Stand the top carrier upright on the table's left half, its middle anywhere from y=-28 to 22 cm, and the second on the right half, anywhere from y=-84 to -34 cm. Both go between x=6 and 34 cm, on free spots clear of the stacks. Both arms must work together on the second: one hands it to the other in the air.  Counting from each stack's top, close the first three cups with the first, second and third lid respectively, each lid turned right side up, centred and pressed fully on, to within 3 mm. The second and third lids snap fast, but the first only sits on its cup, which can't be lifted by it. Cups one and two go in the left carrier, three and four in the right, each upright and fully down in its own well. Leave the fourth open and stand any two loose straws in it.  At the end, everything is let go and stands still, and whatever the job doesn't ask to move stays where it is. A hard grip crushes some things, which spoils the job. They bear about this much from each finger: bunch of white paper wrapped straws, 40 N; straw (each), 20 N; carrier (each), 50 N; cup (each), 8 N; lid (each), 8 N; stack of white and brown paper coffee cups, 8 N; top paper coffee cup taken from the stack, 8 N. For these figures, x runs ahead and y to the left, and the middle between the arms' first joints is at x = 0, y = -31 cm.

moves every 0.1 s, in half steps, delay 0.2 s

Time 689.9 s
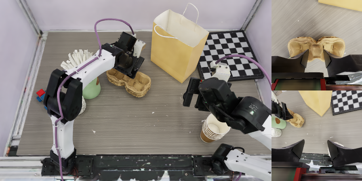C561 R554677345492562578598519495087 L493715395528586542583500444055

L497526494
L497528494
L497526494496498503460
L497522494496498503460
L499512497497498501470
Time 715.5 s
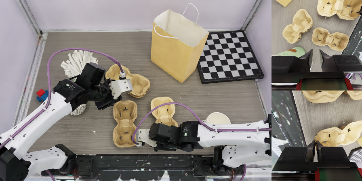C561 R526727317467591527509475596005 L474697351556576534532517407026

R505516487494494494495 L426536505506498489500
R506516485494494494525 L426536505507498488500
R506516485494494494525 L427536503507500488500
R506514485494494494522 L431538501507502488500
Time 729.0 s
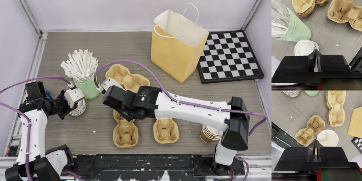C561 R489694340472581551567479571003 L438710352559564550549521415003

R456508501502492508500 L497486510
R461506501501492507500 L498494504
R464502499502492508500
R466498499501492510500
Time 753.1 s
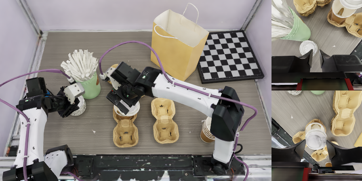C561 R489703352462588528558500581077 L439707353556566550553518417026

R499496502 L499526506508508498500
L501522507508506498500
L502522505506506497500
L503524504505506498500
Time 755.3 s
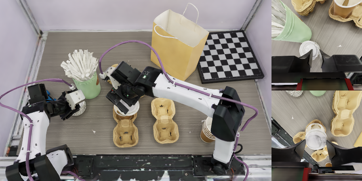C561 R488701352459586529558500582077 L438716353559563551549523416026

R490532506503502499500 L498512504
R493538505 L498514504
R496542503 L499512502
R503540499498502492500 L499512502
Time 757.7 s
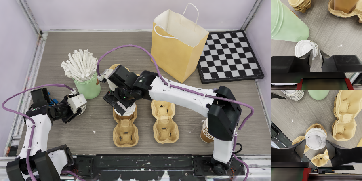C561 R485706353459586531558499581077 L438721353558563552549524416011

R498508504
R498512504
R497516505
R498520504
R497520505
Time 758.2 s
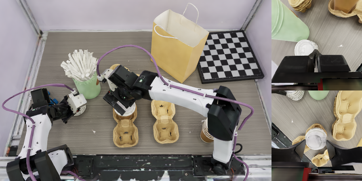C561 R485707353459586531558499581077 L438721353558563552549524416002

R498522504 L500494500
R497522505 L500486500
R497518505 L500472500
R499516502 L500462500
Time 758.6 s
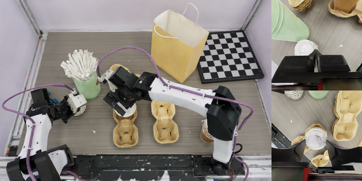C561 R485708353459586531558498581077 L438721353558563552549524416002

R500514500 L499454502
R499510502 L499450506
R499510502 L500454504
R499510502 L498458504
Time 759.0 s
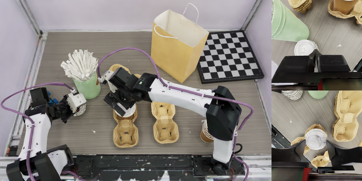C561 R485709353459586531558498581077 L438718352559563551549523416002

R499510502 L498460504
R499508502 L500460504
R499508502 L500458504
R501506503 L500462504
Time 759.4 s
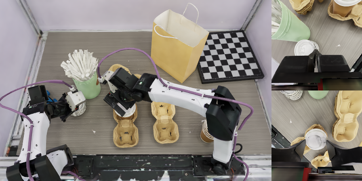C561 R485709353459585531558498581077 L438715352559563551549522416002

R501506503 L500468504
R500504500 L500474504
L500476504
L499476506
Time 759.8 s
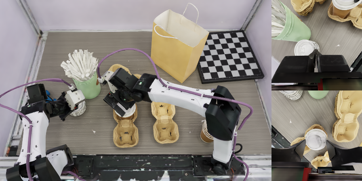C561 R485710353459585531558498581077 L438713352559563551549522416002

L499476506
L499478506
L500488504
L500496500
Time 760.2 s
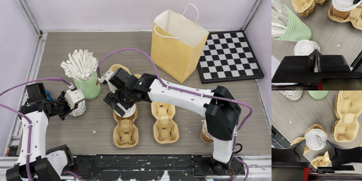C561 R485710354459585531558498581077 L438711353558563552549524416002

hold
hold
hold
hold
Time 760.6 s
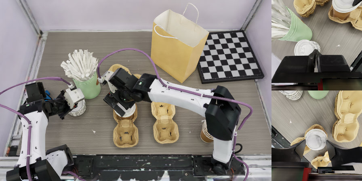C561 R485710354458585531558498581077 L438710353558563552549524416002

hold
R500500500498500499510
R499498502498500499510
R497494501500500500508
R496484503
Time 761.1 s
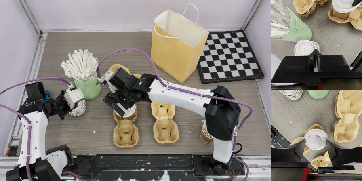C561 R485711353459586531558499581085 L438710353558563552549524416002

R496484503
R498484504
R502476501500500500500
R505470498499500497500
R508456498
R509442496499500497500
R505420498
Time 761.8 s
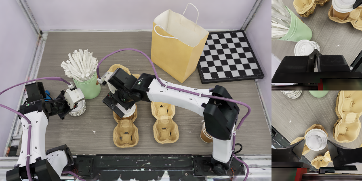C561 R485711353461587530558499581086 L438710353558563552549524416002

R504406502
R517404498503504504500
R534412492504508505500
R565438477504512500500
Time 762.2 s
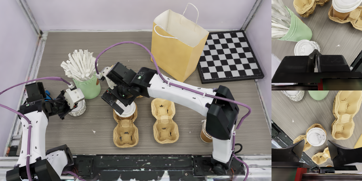C561 R484700354459586530558499581086 L438710353558563552549524416002

R586438468506516501500
R591442468507518504500
R596450471509520505460
R596462475510522503460
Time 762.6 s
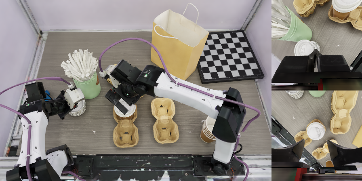C561 R493696349462587531561499580086 L438710353558563552549524416002

R602476476509524500460
R575476489508520502476
R577474490508520502480
R582476488509522500490
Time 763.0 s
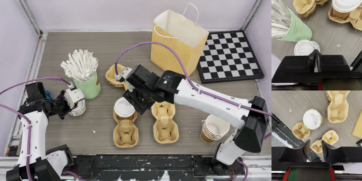C561 R505693344464587535566497575033 L438710353558563552549524416002

R598484479510524499500
R579480484509520500500
R581478485509520500500
R586482486509522500500
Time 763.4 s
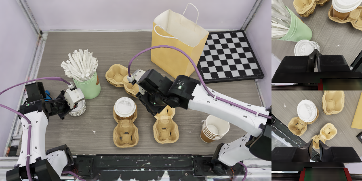C561 R516692340466586539571496570024 L438710353558563552549524416002

R601490478506524497500
R585488483506520497500
R584484485507522499500
R588490482508522498500
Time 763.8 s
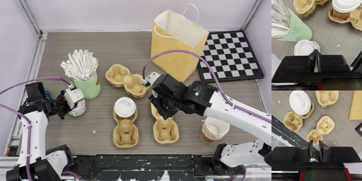C561 R526691337469585542575495566024 L438710353558563552549524416002

R603498475506524494500
R584494480506520497500
R585490483506520497500
R590496481506522494500
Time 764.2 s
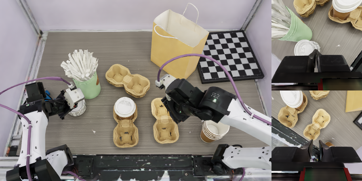C561 R537690333471584546579494560024 L438710353558563552549524416002

R605500476505524491500
R585498478506520494500
R582498479506520494500
R577504481504518493500
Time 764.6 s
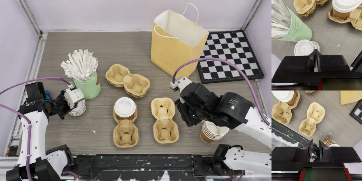C561 R547689330474583550584493554024 L438710353558563552549524416002

R580508480502520492500
R577506481504518493500
R558502486504514493500
R549510490504510493500
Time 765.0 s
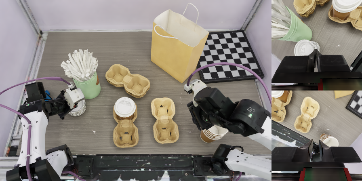C561 R556689327477582552587493548024 L438710353558563552549524416002

R541514493504508493500
R541516493504508493500
R536512493505506496500
R532510495505506496500
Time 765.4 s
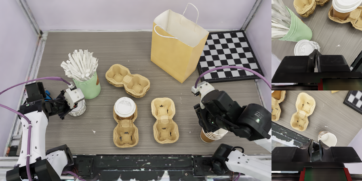C561 R560691326480583553589492545024 L438710353558563552549524416002

R531512494505506496500
R529512493505504496500
R526510494503504495500
R523506496503504495500
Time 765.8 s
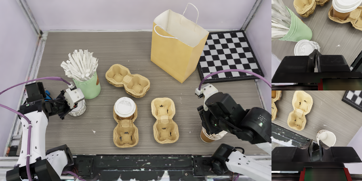C561 R563692325482582554590492543024 L438710353558563552549524416002

R517502498
R514500499
R514500499
R514500499
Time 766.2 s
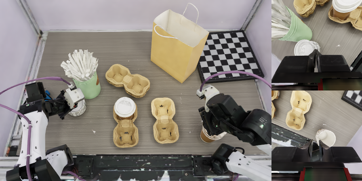C561 R564693324483582554590491543024 L438710353558563552549524416002

R514500499
R512500500
R508500502
R504500502
hold
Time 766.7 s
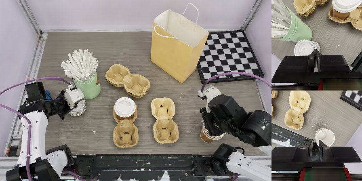C561 R566693324484582555590489542024 L438710353558563552549524416002

hold
hold
hold
R496508503501500503500
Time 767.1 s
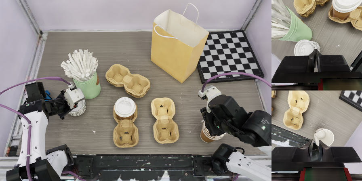C561 R566693324485582555590489542024 L438710353558563552549524416002

R495516504
R495524504
R492524507503498506500
R489520508505498507500
R487516507505498507500
R484512507505498507500
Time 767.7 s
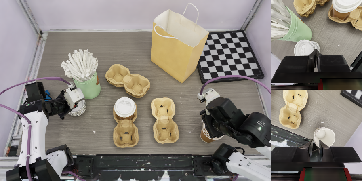C561 R568699324487583554590487541024 L438710353558563552549524416002

R484508507505498507500
R486504508505498507500
R486498508505498507500
R486494508505498507500
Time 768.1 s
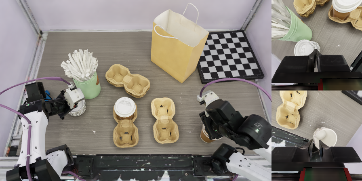C561 R568701324487583554590487541024 L438710353558563552549524416002

R487494507503498506500
R487494507503498506500
R487494507503498506500
R488494505503498506481
R489496503502498505481
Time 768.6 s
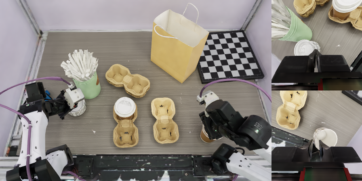C561 R567701324487583555590488541024 L438710353558563552549524416002

R493498501500498504488
R496498500
hold
hold
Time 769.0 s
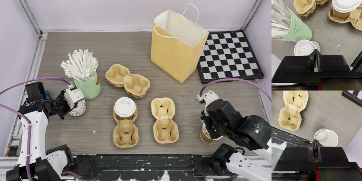C561 R566701324485582555590489542004 L438710353558563552549524416002

hold
hold
hold
hold
R501494498
